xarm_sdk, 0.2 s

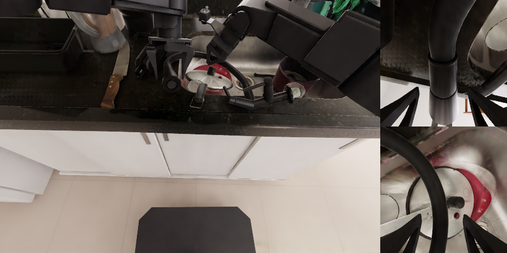R 707 -57 171, 23 36 -90, 85 -53 1, 55. L 574 79 216, -51 6 -86, 15 -98 -15, 69. Base. Camera 218 27 546, 50 -1 -86, -1 -100 0
right.set_servo_cartesian([706.9, -56.9, 171.1, 179.6, -25.3, 58.1])
right.set_gripper_position(466)
left.set_servo_cartesian([573.9, 78.6, 216.3, -169.8, 29.2, 13.9])
left.set_gripper_position(583)
base.move(0.0, 0.0, 0.0)

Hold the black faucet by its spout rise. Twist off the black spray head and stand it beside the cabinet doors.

right.set_servo_cartesian([706.6, -54.6, 166.0, 179.8, -25.1, 58.1])
right.set_gripper_position(463)
left.set_servo_cartesian([572.3, 76.8, 212.4, -168.7, 29.9, 14.0])
left.set_gripper_position(579)
base.move(-0.1, 0.0, 0.0)
